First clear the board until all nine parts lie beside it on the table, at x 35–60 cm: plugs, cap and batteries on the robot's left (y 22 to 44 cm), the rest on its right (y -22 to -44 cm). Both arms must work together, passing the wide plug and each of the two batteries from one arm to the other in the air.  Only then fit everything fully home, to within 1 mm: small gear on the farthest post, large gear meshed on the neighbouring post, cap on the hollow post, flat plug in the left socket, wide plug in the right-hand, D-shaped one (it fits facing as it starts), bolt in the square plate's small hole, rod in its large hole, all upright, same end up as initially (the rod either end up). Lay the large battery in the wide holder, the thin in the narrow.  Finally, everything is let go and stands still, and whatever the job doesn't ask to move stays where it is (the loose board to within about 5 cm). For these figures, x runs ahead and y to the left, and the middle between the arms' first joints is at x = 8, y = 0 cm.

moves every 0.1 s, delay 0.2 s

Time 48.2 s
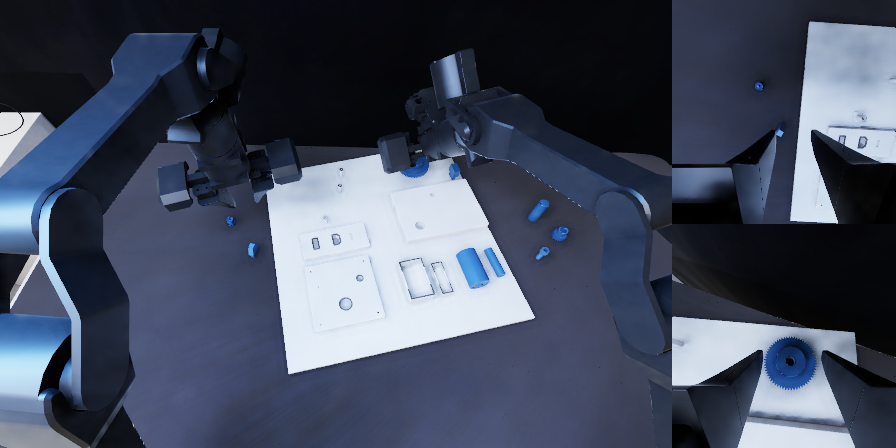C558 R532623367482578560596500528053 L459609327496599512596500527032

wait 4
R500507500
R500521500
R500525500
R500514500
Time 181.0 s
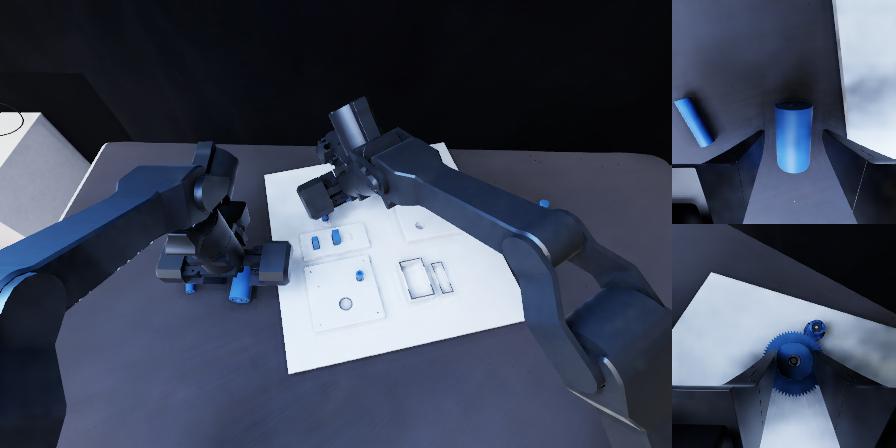C558 R495629353467578554586500551029 L455631303500600504600500496053

R501502499
R500502499499500500490
hold
hold
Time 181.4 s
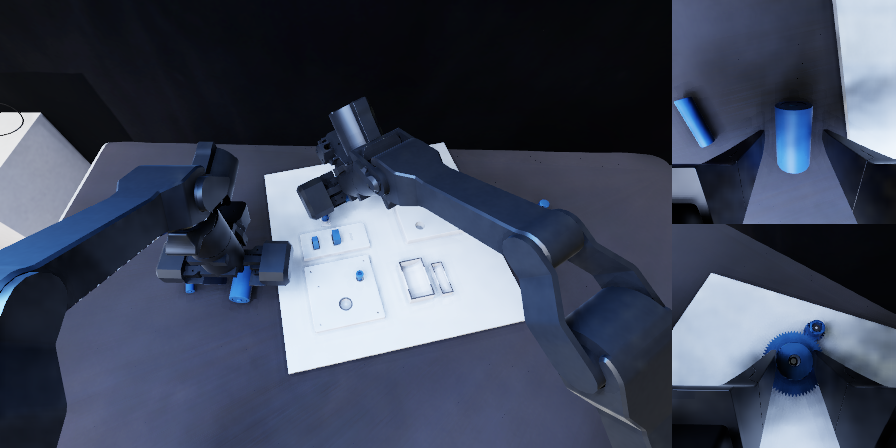C558 R495629353467577554586500551029 L455631303500600504600500496053

R500500501500500500504
R500500500500500500516 L499500500500500500469
R500500500500500500515 L500500500500500500469
R501501500500500500510 L500500500500500500483
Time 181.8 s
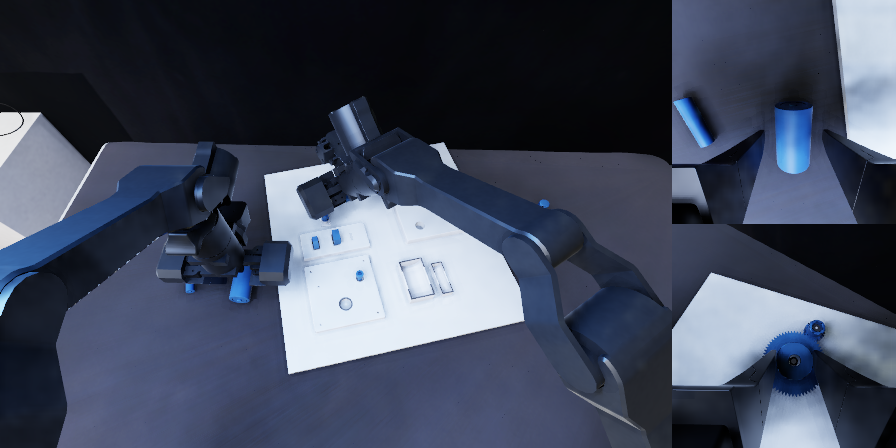C558 R495629353468578554586500551033 L455631303500600504600500496038

L500500500500500500493
L500500499500500499493
L500500500500500500493
hold
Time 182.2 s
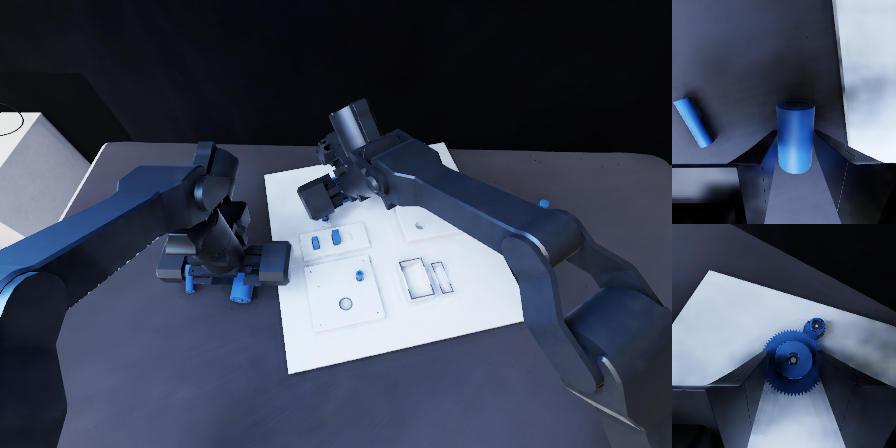C558 R495630353468578554586500551043 L455631303500600504600500496029

hold
R500487499 L500491499
R500474499 L500482499
R515464497 L501465500500492499490
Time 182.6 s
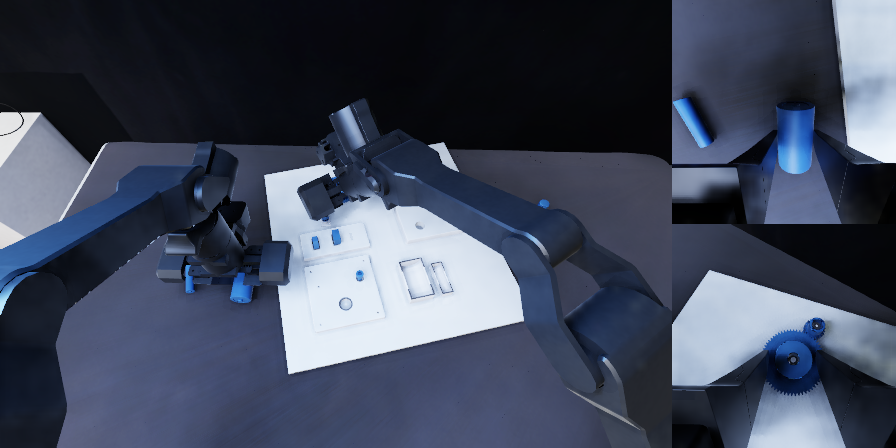C558 R495630352468578554586500551043 L455630303500600504600500496029

R530461495 L500453499500484499490
R523477496 L500467500501488500490
R508492499 L500489499500496500504
hold
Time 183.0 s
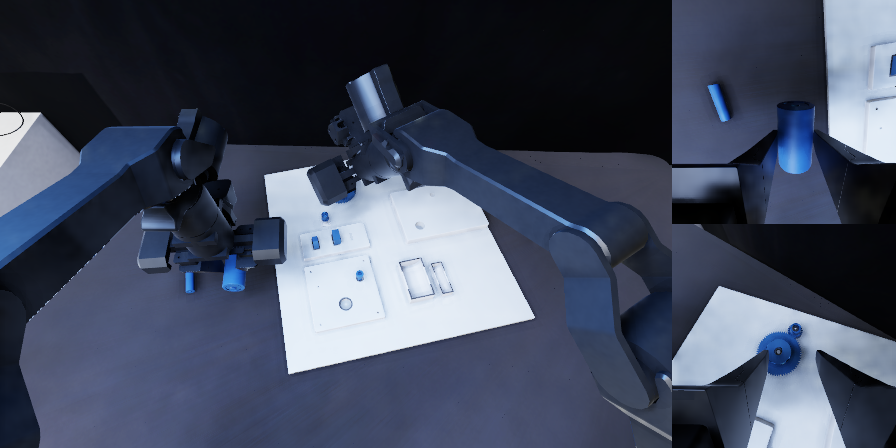C558 R504615352468577554586500551043 L455616302500600503599500511028

hold
L500499501501500500490
hold
hold
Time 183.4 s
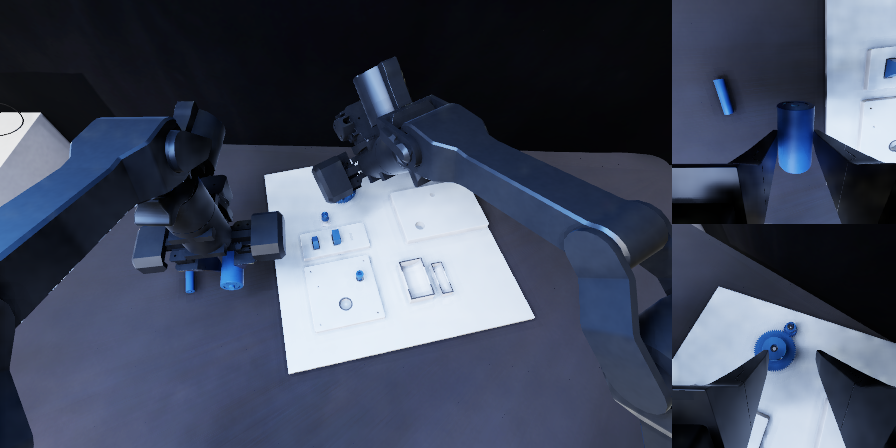C558 R503616351468578554586500552043 L455616303500600503600500510029

L500500500500500500504
hold
hold
hold
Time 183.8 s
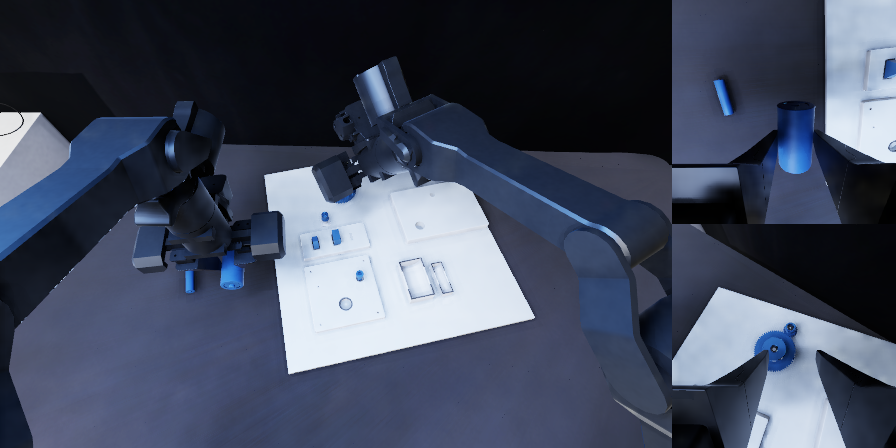C558 R503616351467578554586500552043 L455616303500600504600500510028

L500500500500500500490
hold
hold
L500500500500501500504
R513502502498503498500
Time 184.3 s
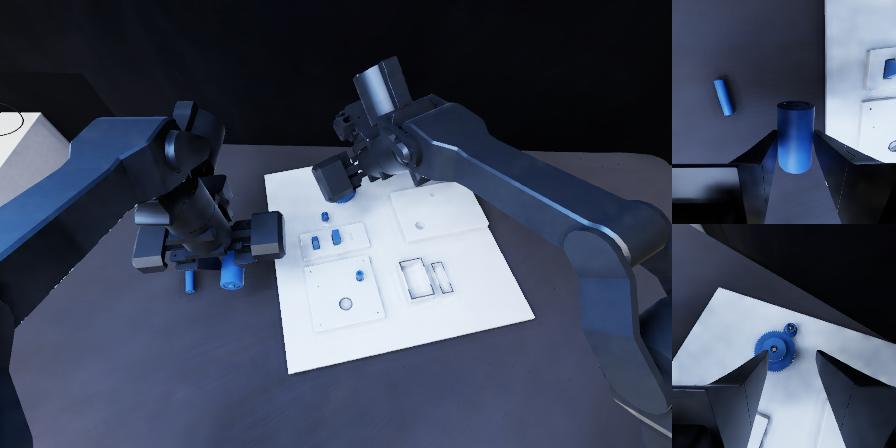C558 R503616351467578554586500552043 L455616303500600504600500510028

R545506505494509496500
R587509505488517494500 L500500500500500500490
R620511498483523493500
R634510484479527494500
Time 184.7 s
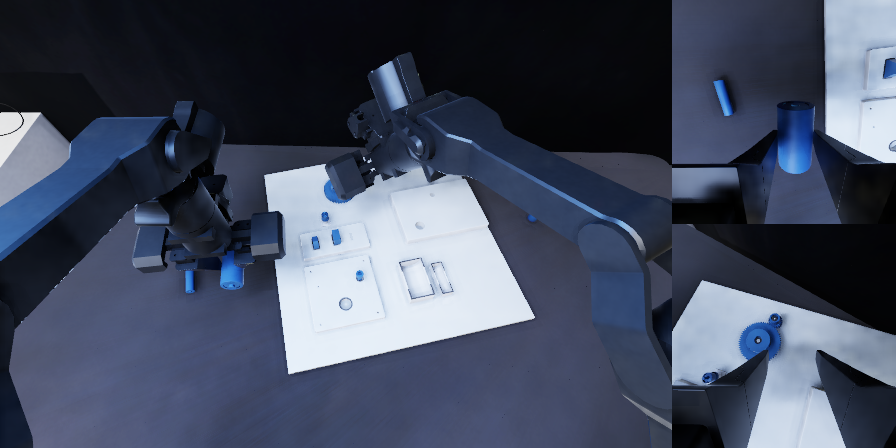C558 R519617352477583551591500542043 L455616303500600504600500509029

R631506469478527495500 L500500500500500500504
R614504459480525497500
R586502458484520499500
R550500471490513500500
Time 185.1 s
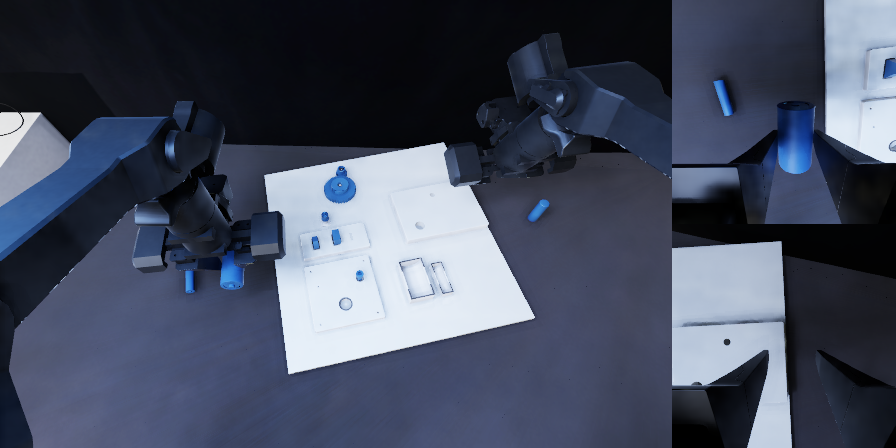C558 R571619342498596529600500506043 L455616303500600504600500509028

R519500487495505500500 L500500500500500500490
R503499497
hold
L500500500500500500504
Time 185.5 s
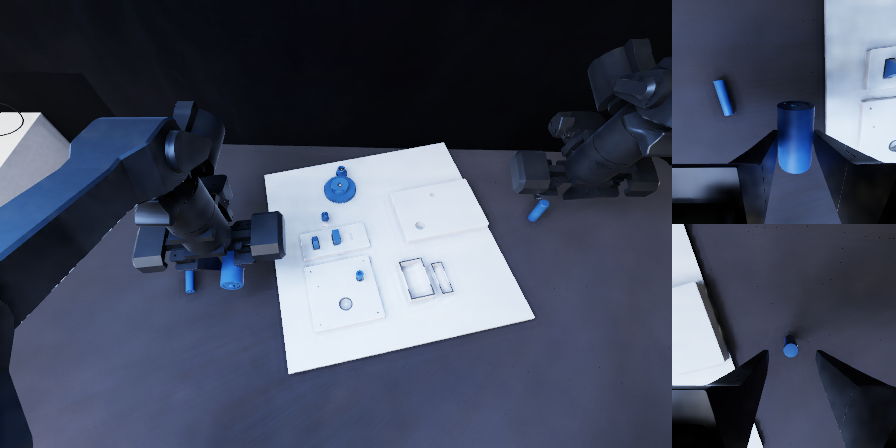C558 R583619335501598520600500494043 L455616303500600504600500509028

hold
hold
L500500500500500500490
hold
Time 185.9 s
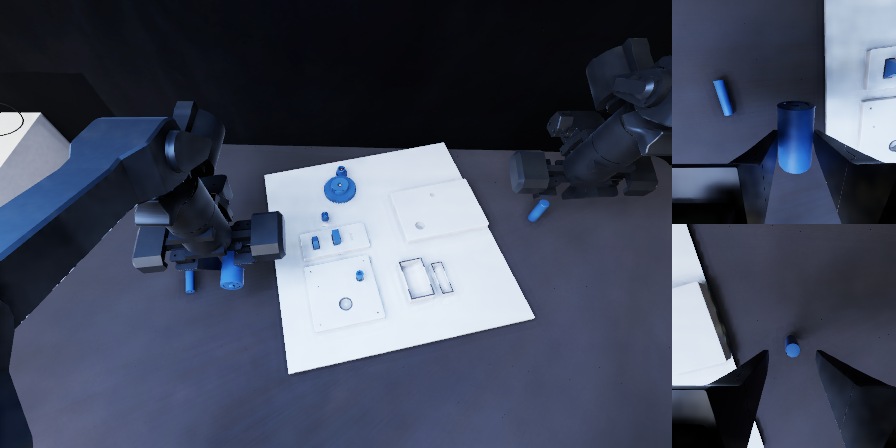C558 R583619335501598520600500495043 L455616303500600504600500509028

hold
L504500502500499500504
L515500507
L531500512500499500500
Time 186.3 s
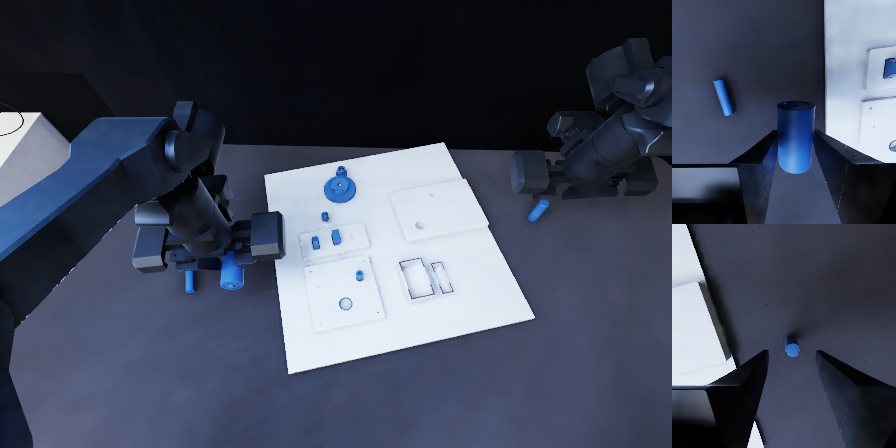C558 R583619335501598520600500495043 L455616303500600504600500509028

L547500517500498499500
L561502516499497499490
L572504513499496499490
L579506506499496499490
